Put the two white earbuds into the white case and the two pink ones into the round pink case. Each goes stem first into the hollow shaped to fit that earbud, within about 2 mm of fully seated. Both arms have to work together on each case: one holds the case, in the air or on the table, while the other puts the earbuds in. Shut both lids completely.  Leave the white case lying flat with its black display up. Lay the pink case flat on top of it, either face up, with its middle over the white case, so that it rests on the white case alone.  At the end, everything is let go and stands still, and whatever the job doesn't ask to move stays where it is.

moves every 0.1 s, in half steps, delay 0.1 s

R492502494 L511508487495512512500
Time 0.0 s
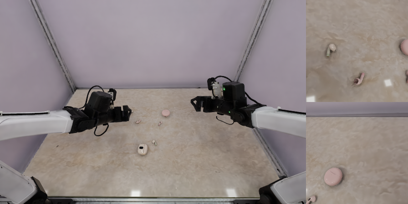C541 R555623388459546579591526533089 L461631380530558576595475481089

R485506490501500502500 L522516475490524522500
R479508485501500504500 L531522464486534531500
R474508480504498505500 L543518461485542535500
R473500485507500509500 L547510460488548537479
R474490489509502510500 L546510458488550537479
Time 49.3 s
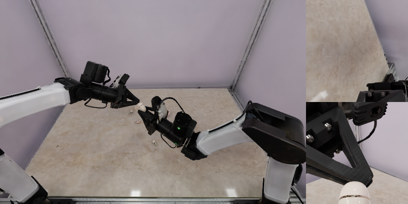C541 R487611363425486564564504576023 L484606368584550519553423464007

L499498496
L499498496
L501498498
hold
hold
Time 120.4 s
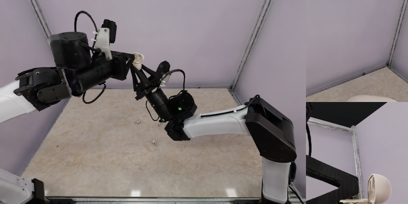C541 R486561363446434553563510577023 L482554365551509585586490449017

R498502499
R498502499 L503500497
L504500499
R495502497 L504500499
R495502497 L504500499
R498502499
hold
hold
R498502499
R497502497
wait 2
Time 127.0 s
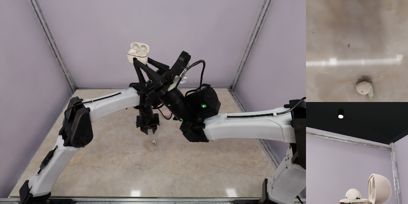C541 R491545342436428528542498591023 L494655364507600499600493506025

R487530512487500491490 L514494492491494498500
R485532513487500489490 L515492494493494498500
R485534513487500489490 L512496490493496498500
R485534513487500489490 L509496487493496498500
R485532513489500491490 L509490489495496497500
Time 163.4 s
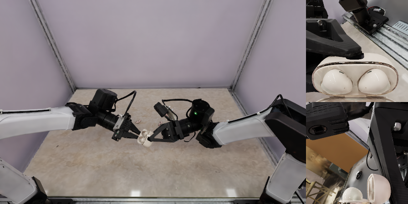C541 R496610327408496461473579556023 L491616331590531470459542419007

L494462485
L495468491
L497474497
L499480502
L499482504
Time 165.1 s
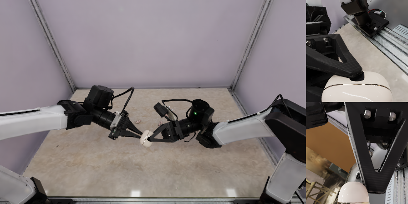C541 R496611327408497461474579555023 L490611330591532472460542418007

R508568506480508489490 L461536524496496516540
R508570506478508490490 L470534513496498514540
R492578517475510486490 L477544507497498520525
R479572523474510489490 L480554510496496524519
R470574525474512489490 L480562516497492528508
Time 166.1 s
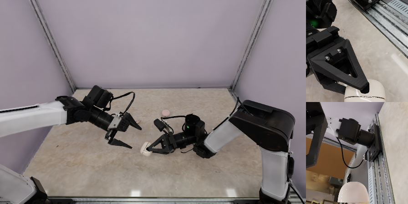C541 R494637332404506473495594535023 L483620334585548478459534415070

R469538521485504492490 L488574516501494527500
R477526515488502493490 L489584513502494529500
R481516507493500496490 L492590515502496530500
R484510502493498498490 L493590512502500530500
R485504500 L497586511501502527500
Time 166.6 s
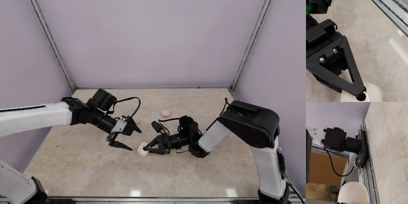C541 R491643336403510477503596529023 L482628336579558483459530414070

R487500498 L503578510502502522500
R487500498 L509564504502502516500
R487498498 L515554500503504510500
R489498497 L517544501504502505500
R493498496 L512538505
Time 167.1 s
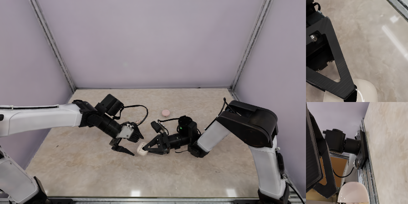C541 R490644337403510477503596528023 L483637336573566483456526414070

R497498497 L510536506
L509538504
L510544499497500505500
R501496498 L512546497495500505500
R501496498 L510546497495498505500
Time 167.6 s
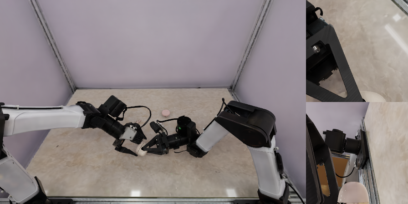C541 R490644337403510476503596526023 L486639336573566484455529416070

R501496498 L504540499495498505500
R499496498 L500536500495498505500
R501496498 L496536501495498505500
L496536499495498505500
L496536499495500505500
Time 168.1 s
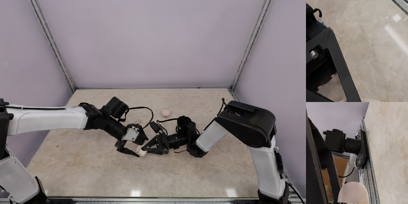C541 R490644337403509476503596526023 L488640336573566484455529415070

L494536500495500505500
L493534498495500505500
L493524496
L493512498
hold
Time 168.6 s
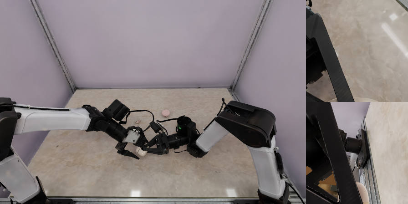C541 R490644337403509476502596527023 L487644336572567482455526415070

hold
hold
L498498501500500500460
L500498500500500500460
L498500499500500500460
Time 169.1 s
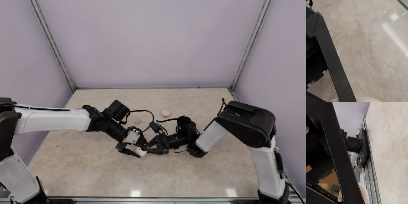C541 R490644336404509475502596527023 L488644336572567483455527415054

L497500497501500502460
R501500504 L498500499501500502460
L498500499499500502460
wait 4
R501500502502502499516
R501500502502502499516
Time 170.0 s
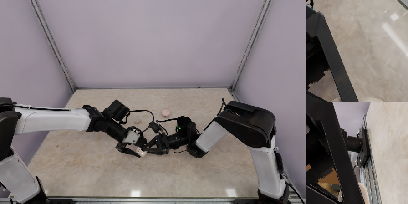C541 R490644336404509475502596527023 L488644336572567483455527415054

R501500502500502500515
L504496501
L507492504503500495490
L510490506504500493490
L508490506504500493490
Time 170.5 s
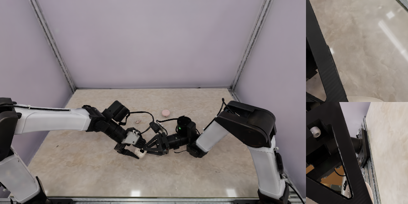C541 R489644336403509475502596527037 L486645335570569482454523414054

R529498506 L508490506504500493490
R556496513499500498500 L507492504505502495490
R565494531507500496500 L507500502499502496490
R560490551515498496500 L507508502495502497490
R532500562524494491500 L511518501489504499490
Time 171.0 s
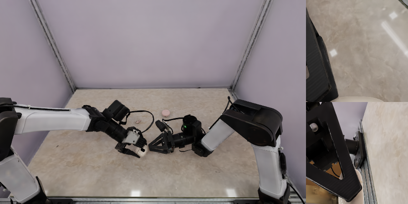C541 R496643340403510480504596528037 L487645336571568483455526414054

R511514568527492486500 L515528500485506498490
R495516562525490485500 L516528499483506499490
R488520562529490484500 L519522501482506497490
R489532563529492479500 L524516504482506495490
R491536550524492481500 L522510504484506494490
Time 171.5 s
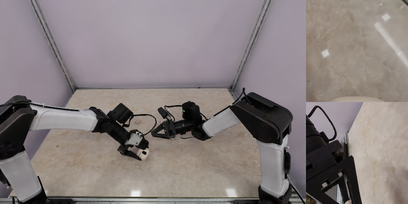C541 R498641355403519484509587548037 L489651336569568478453519414054

R492544559527496478500 L521514502482506495490
R493558562528498473500 L521516500480506495490
R489558572535498471500 L521518500477506494490
R491554577540498472500 L519520501476506496490
R494552574542498471500 L512518499476506496490
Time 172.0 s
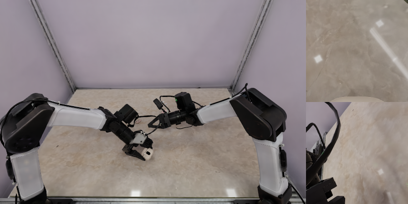C541 R494642369405530489515572568037 L492655338569566471452513413054

R498554567539498470500 L512514499476504496490
R502552545526496476500 L505508495480504497490
R503548539523496477500 L502514491480504497490
R504546534519496478500 L501520489481504499490
R502540530513496482500 L502518491481504499490
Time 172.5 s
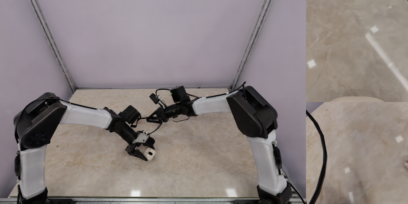C541 R493645380409542498522550584037 L494659339570563466451508413054

R504536520507496488500 L500522494485504498490
R506534507499496490500 L500520494487502498490
R504532501494498493500 L500518494491502496490
R502530501492498494500 L500520494491502496490
R500526500493498496500 L500520492491502496490
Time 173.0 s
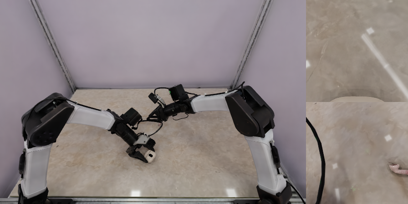C541 R493646383412547501523543587037 L495663339569563464451504413054

R500526500493498496500 L497522490491502496490
R502524499493498496500 L497524488489502499490
R502514499495498497500 L494524487489502499490
L492522486487502499490
R498494501 L491518484487502499490
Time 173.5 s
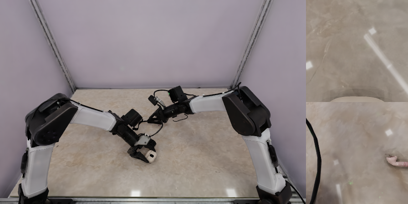C541 R494650383413549499525545586037 L496665340570562465451506413054

R498492499 L491514484487502499490
R497496497 L489512482487502499490
R499496496 L489512482488502501490
R499496496 L489514482488502501490
R499496496 L489512484488502501490
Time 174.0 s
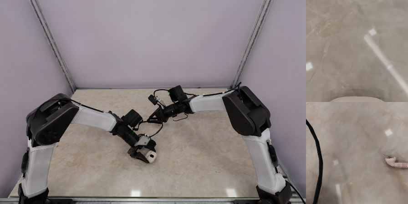C541 R494650384413549499524544586037 L496666339570561464451505413054

R499496496 L492508488492502500490
R499498496 L493504491
L496504493
L497504497
L498504499
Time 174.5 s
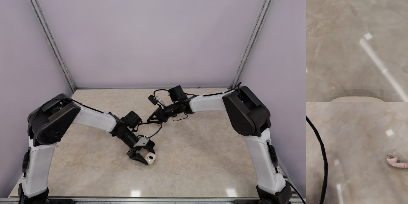C541 R494650383413549499524545586037 L495666338571559461450502413054

L498504499
L498504499
L498504499
L498504499
L498504499
L498504499
L498504499
L498504501
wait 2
L498502501501500502516
L501502502501500502516
L501502502501500502515
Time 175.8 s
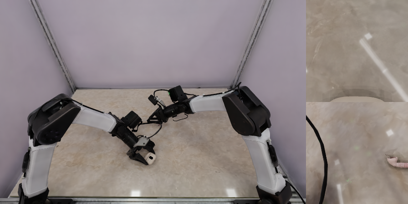C541 R494650383413549499524545586037 L494667338570559460450501414061

L504498505
L504496507
L504496507
L504496507
L494474514
R501498502 L481454520
R511500509504500499526 L475436522496494499500
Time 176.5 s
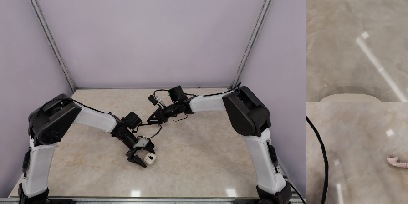C541 R494650383413549499524545586037 L493667337569560459449500414068

R521502517509498495526 L475420522491488498500
R542506530517494493517 L488408516482480497500
R558508542522492490500 L500402508476474494500
R568508549526490488500 L509408502467468493500
R569502553530486487500 L508414498459466493500
